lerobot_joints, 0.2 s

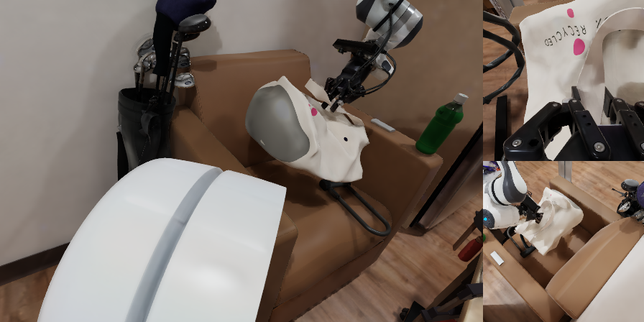R joints 2 48 -31 -92 65 97 49, 616 -83 132, 4 73 -68, 97 -20 -16, 30. Camera 279 680 482, 53 -60 -60, -70 -71 9
{"j1.pos": 1.6, "j2.pos": 48.2, "j3.pos": -31.0, "j4.pos": -92.2, "j5.pos": 65.4, "j6.pos": 96.6, "j7.pos": 48.6, "grip.pos": 34}

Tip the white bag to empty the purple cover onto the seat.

{"j1.pos": -1.8, "j2.pos": 50.5, "j3.pos": -28.5, "j4.pos": -88.9, "j5.pos": 68.1, "j6.pos": 90.6, "j7.pos": 48.8, "grip.pos": 0}
